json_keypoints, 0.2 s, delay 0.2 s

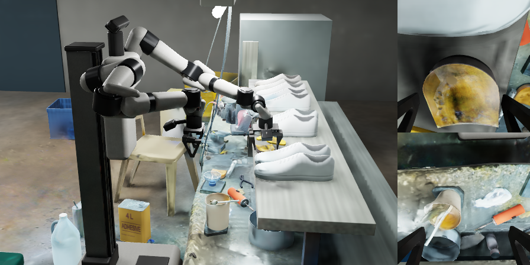R 310 -191 287, -1 -2 -100, 2 100 -2, 89. L 580 29 223, 6 6 -100, -100 -2 -7, 86. Camera 498 -1749 928, -10 93 -34, 99 11 0
{"right": {"points": [310.8, -189.0, 407.3, 309.0, -245.7, 288.3, 310.8, -136.5, 286.4]}, "left": {"points": [572.4, 21.1, 342.7, 527.1, 27.4, 219.8, 632.9, 29.8, 226.7]}}

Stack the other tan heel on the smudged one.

{"right": {"points": [310.8, -189.0, 407.3, 309.0, -246.0, 288.3, 310.8, -136.2, 286.4]}, "left": {"points": [566.0, 23.2, 372.6, 520.1, 31.2, 249.6, 627.6, 28.7, 256.5]}}
